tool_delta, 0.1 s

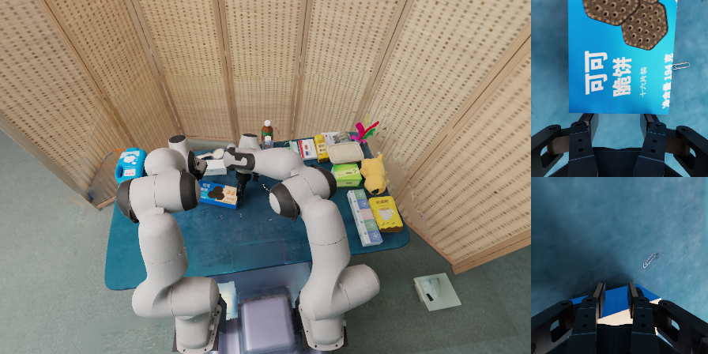R -125 1218 655, -18 86 -48, -15 -50 -85, 25. L -350 1205 697, 4 99 -15, -17 -14 -98, 45. Camera 1259, 0 84 54, 100 0 0

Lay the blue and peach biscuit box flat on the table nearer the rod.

R488493498502501501501 L502498511499501501501
